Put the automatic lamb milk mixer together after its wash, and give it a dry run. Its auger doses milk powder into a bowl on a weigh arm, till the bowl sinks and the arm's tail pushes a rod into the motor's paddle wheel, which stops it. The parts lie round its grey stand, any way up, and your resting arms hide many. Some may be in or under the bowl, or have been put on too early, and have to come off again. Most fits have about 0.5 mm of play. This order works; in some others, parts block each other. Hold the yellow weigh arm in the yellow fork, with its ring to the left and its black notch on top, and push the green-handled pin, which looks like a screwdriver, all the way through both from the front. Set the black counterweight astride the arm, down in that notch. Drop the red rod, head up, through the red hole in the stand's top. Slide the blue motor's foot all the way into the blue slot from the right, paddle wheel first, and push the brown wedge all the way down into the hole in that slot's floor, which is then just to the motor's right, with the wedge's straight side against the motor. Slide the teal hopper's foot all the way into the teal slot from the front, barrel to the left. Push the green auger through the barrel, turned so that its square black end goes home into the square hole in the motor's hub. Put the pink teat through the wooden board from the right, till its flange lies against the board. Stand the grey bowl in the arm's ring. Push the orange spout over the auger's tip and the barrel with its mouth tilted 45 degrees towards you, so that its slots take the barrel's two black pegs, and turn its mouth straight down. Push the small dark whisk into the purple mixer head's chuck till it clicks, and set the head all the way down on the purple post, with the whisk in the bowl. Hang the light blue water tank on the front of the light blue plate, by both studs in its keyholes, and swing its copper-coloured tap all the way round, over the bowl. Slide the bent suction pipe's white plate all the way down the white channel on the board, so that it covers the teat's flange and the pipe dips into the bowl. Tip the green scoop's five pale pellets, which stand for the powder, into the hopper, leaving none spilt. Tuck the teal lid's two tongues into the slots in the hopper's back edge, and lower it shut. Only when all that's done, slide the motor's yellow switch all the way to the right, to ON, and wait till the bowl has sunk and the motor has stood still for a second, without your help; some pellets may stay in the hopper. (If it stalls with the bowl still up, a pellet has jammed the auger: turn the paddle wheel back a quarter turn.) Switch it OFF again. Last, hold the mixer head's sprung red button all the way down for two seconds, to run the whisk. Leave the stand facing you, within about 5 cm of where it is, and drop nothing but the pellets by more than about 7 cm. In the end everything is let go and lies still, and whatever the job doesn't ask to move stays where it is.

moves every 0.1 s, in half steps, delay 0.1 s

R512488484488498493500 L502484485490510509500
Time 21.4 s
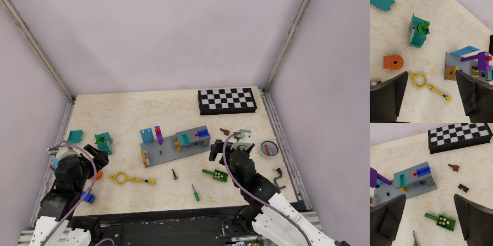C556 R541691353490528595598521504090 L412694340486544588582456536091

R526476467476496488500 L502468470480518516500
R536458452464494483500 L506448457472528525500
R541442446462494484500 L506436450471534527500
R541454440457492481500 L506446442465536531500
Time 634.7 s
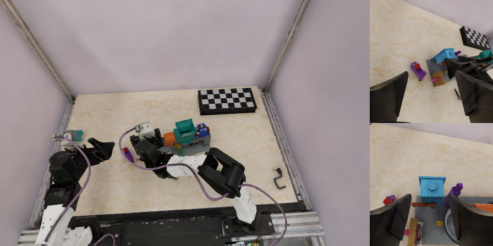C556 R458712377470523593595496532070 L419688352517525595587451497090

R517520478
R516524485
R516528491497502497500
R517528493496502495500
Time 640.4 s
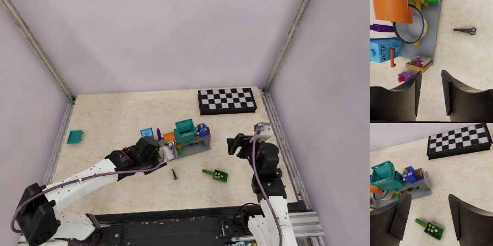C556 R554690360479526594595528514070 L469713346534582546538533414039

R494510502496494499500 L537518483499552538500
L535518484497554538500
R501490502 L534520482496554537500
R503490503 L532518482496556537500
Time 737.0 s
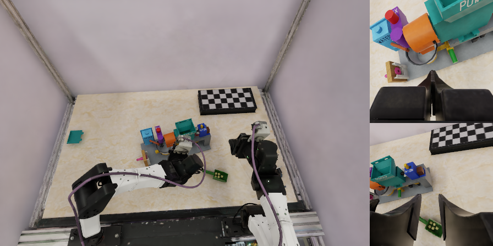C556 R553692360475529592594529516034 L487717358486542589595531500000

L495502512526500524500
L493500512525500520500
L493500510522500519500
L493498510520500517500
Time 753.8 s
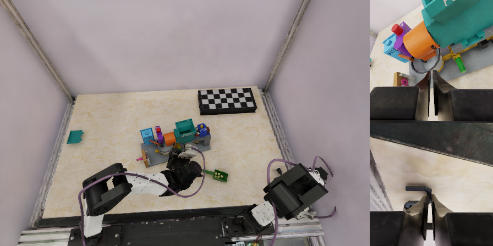C556 R604745331493599514407499464007 L486719361483522596587549504020

R479434513503486503494 L488466474493530533500
R458440521506474507494 L489452470494536535500
R436450523506464513494 L496444466494538535500
R419454522505458517494 L497446461492540538500
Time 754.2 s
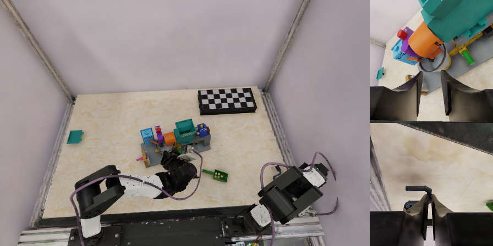C556 R601739332491599513409498459007 L483716359490523597577563493036

R411450524508454519494 L495450460491540540500
R433454522508464514494 L495468468493532533500
R431454522510464514494 L490474465492532538500
R426454524509462516494 L489480464491532540500
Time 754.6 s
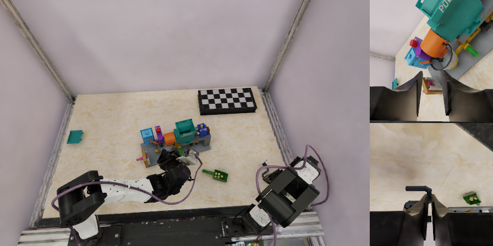C556 R589736333482598510419491442007 L483707355501524597566573481036

R436456525510468514494 L487488464490528536500
R432454530509466518494 L489478464490530536500
R428454532510466520494 L487478462490532538500
R436456531509470518494 L485486465490528536500
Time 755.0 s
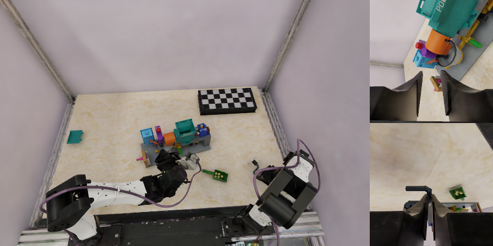C556 R579732335474596507431486429007 L482703352508527596553581473036

R424460533508468521494 L485486463490530536500
R422462531503470524494 L485488465490530538500
R424464531503472524494 L486492467490530536500
R415464531502472527494 L487492464490530536500
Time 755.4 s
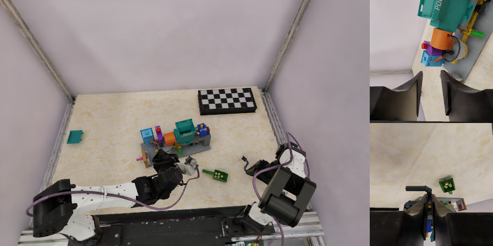C556 R568729339467594503445483418008 L480698348515531594537586465036

R414464527502474529494 L487492464490530538500
R414464525500476529494 L488496466490530538500
R409462525498476530494 L488492466490530538500
R408460521496478530494 L489490468490530538500
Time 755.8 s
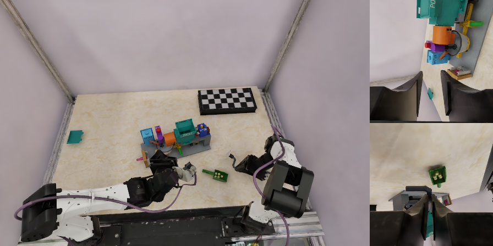C556 R557727341459591495462478410008 L479694345520537591520589460036

R409460518496480530494 L493488471489530534500
R406460513494480531494 L496484472491530534500
R405458509495478533494 L499480475491532532500
R409458508494480531494 L499480475492530529500
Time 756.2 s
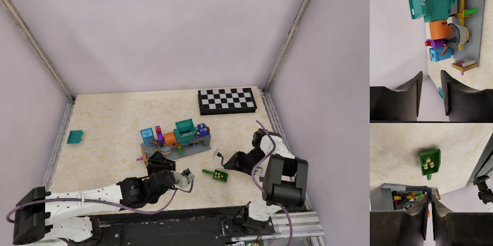C556 R544725342451586487478473406008 L477693342523544587501589455036

R406454507494478531494 L500482477493530531500
R406452505494478531494 L500484479493530531500
R409450504496478530494 L501486481492530529500
R406448505498478530494 L501488483490530530500
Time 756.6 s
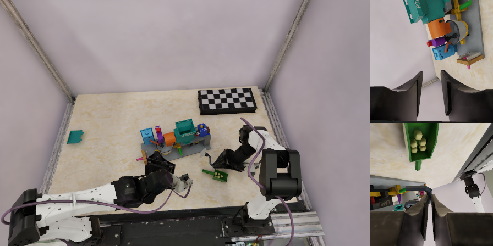C556 R531723342446581477495470405008 L476691341526549583483587454036

R406444507500476529494 L500490485491530532500
R407444509502476529494 L501492489492530529500
R407440509504476528494 L500498492492530529500
R406438507504476528494 L499502496493530531500
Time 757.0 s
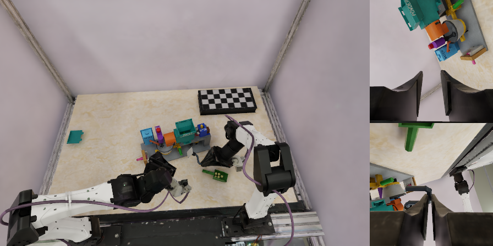C556 R519719342444577470512472405008 L477689339529556578465582454036

R408438506506478527494 L500500500492528529500
R406436507508476529494 L501502504492528529500
R407436502508476529494 L506508507491530532500
R414438504508480527494 L506516507490528530500
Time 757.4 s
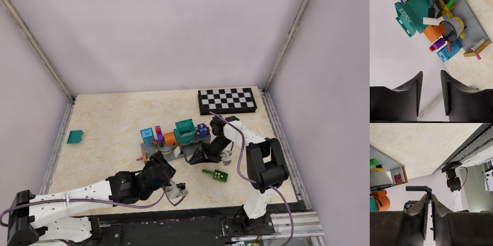C556 R506714343442574466528478406008 L477689340530562573449575457036

R421440502507482525494 L505518503492522523500
R434444501507484523494 L503516497494516514500
R440448501507488523494 L503510495494510508500
R448452501504490522494 L501508496495506506500
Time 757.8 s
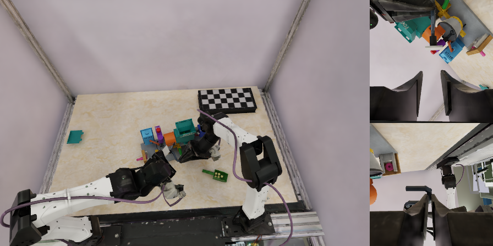C556 R496709342442573464539485409008 L478690341530566569439569461036

R456456500504492520494 L499508496495504504500
R461456503501492518494 L499508496495504504500
R464458504501494518494 L499506498
R466460504501494518494
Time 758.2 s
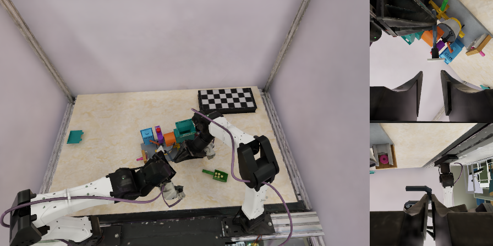C556 R492707341441572463543489411008 L478691340530567568437567461036

R468462499501494516494
R467460501501494516494
R469460501501494516494
R474464503501496516494
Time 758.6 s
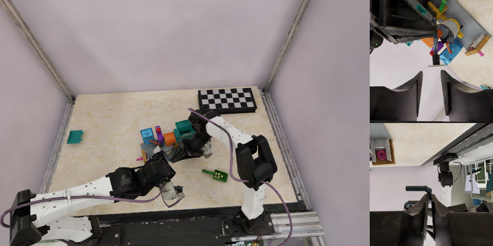C556 R489706341441572462546491412008 L478691340530568567436567461036

R482466501498498515494
R484468503498498515494
R484468503498498515494
R484470503498498515494
R484470503498498515494
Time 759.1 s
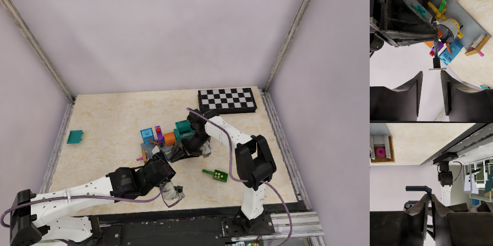C556 R488705341441571462547492412008 L478691340530568567436566461036

R487472504498500513494
R490480501498500509494
R496490499
R499496498
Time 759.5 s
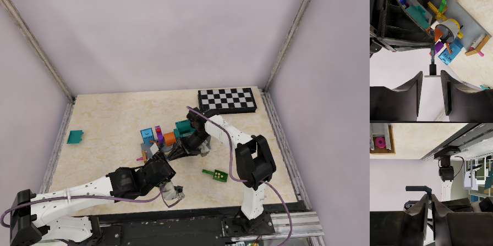C556 R486702341437568462547494412008 L478691340530568567436566461036

hold
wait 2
L503508512
L506516521502502499500
L506516521
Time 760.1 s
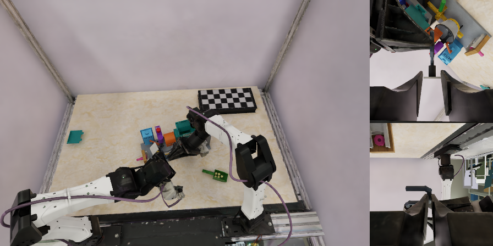C556 R486702341437567461547494412008 L477692341529568567436566460036

L512520519
L515524514
L514526511
L511532509
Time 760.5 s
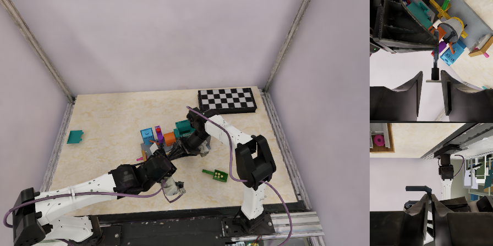C556 R486702341437567461547494412008 L478692345530567568437567461036

L509532508
L509532508
L506530505
L506528505
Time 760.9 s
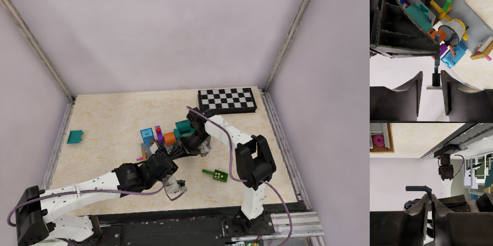C556 R486702341437567461547494412008 L480694347530567568437567461036

L506530505
L506528505
L504528501
L501524498
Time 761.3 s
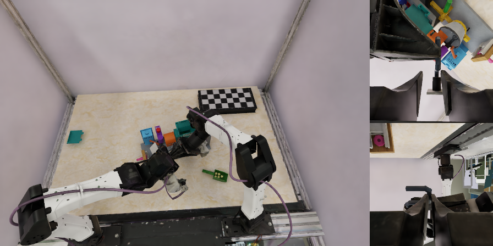C556 R486702341437567461547494412008 L480695348530567568437567461036

L501520496
L499520496
L498522494
L499518496
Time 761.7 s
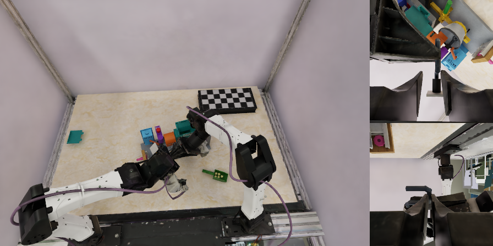C556 R486702341437567461547494412008 L480696348530567568437567462036

L501510498
L502500499
hold
hold
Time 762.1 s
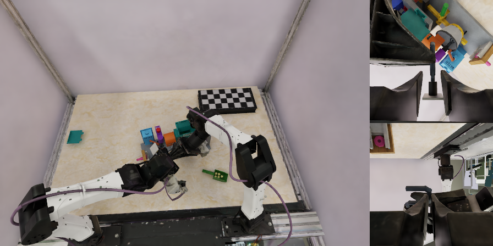C556 R486702341437567461547494412008 L480698348531568567436567462036

hold
L498500499501500502464
L498500499501500502464
L499500498500500500478
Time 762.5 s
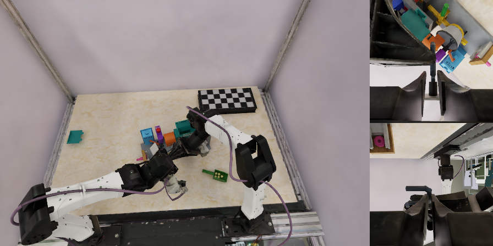C556 R486702341437567461547494412008 L480698348531568567436567462015

L500498500500500500494
L500498500500500500494
L500498500500500500494
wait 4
R501500502500500500526
R501502502500500500526
R501502502500500500523
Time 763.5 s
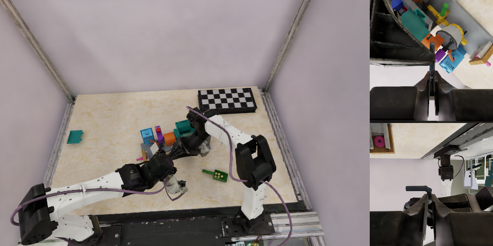C556 R486702341437567461547494412020 L480698348531568567436567462008

hold
R506496505
R511492509
R516486512
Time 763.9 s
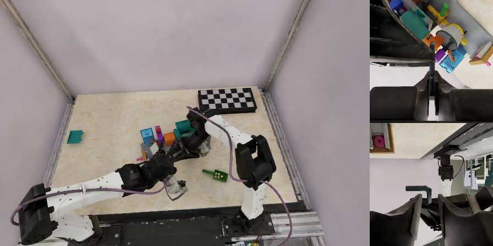C556 R486702341437567461548494412032 L480698348531568567436567462008

R521484515
R530478518
R538474522
R532482518
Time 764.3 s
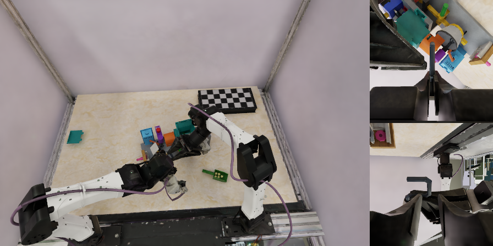C556 R488698343437567462548496413032 L480698348531568567436567462008

R521496508
R512510499493500496500
R508512500493502496500
R505512503495502497500
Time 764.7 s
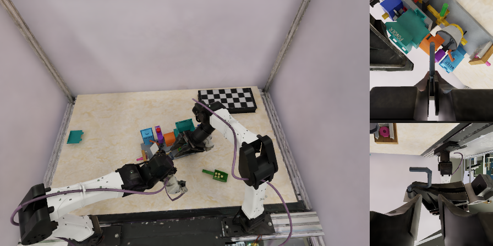C556 R491695344436567462548496412032 L480698348530568567436567462008

R505512503
R505512503
R505512503
R505512503
R502510501
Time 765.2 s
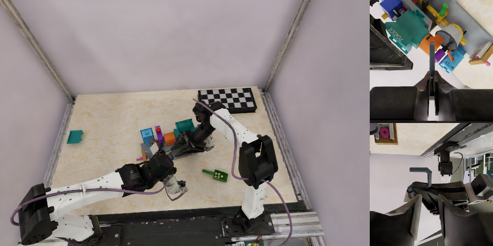C556 R491695345436567462548496412032 L480699348530568567436566462008

R501508498
R501506496
R501504496
R501502496
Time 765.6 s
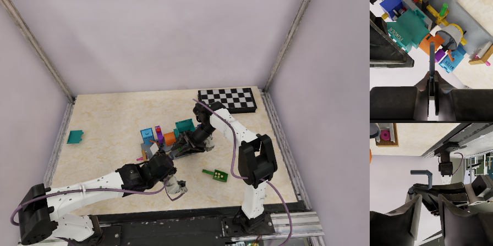C556 R491696345437567462547494412032 L480699348530568567436566462008

hold
hold
hold
R511494503512498497500 L497502503490496488494
R520488505522494491500 L493508504479490477494
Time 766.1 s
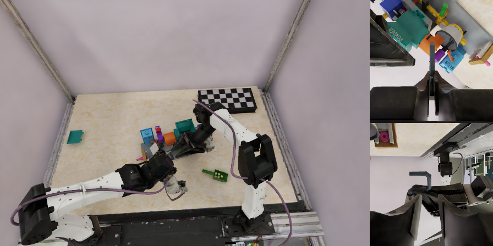C556 R492696344437567461547494412032 L480699348531568567436566461008

R533482507534492488500 L491512505470486467494
R541472511542490488500 L490516503463482461494
R548460513550490487500 L493518498462482457494
R551456516556488486500 L494518493460482455494
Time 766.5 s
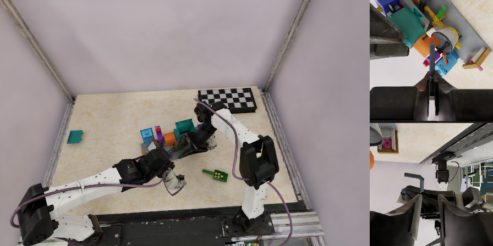C556 R495698345443575466550499414032 L478701350534572561447568449008

R551456518560486484500 L495514491459482454494
R552460522562486484500 L497514490459482454494
R555462525564486483500 L499514490459484454494
R556464527565486481500 L501514489459484454494
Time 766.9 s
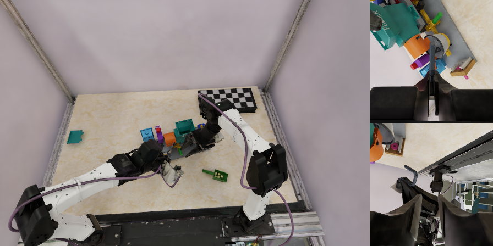C556 R503695345450585481556514419032 L475703351542575552465566433008

R558468529565486481500 L502514487462486455494
R558474529565486481500 L502514487462486455494
R557480531565486481500 L504516486462486457494
R558484533565486479500 L504518486462486457494
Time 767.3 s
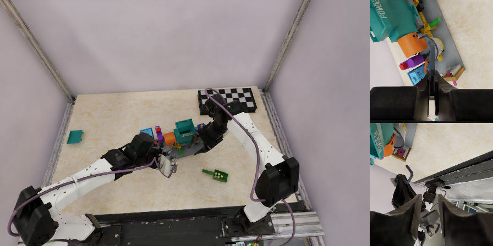C556 R511691346459591500564529429032 L473705352551574544483558421008

R554484536565486479500 L506522486465488458494
R554482541567486480500 L506522486465488458494
R554482542567488480500 L507522488465490460494
R553480545570488482500 L507518490468490461494
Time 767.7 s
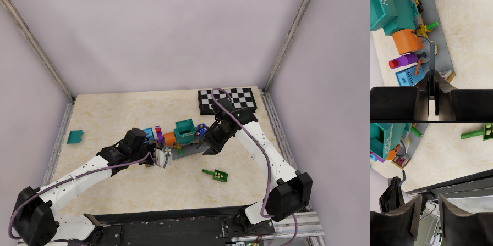C556 R519692346466592519572538442032 L471706353559571538499547412008

R553476547572488481500 L510518491468490461494
R553476551572488481500 L509522489468492463494
R551474554572488481500 L510524491467492464494
R552472556572488481500 L510526491467492466494
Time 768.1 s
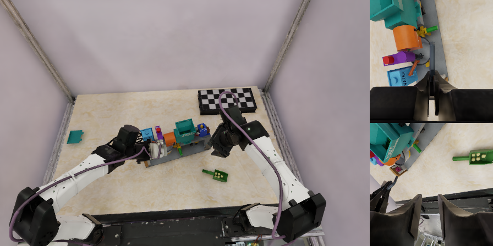C556 R527693347472588539579544458032 L470707354567566535512536408008

R549472554573488481500 L510526493468494468494
R549470554573486481500 L510528491468494470494
R547466555575486480500 L510526493470494469494
R548464557575488480500 L510526491470494469494
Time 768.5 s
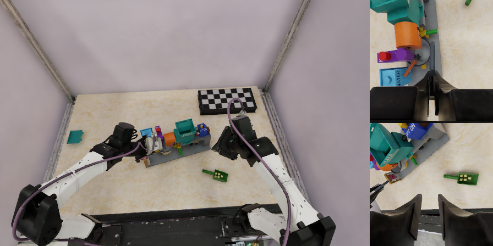C556 R535695349475578557586545476032 L469708356573561532522524405008

R548462557575488480500 L510524491471496471494
R548460557575486480500 L510522493473496472494
R547458555575486480500 L509522495476498474494
R544454552577484479500 L508522498476498476494
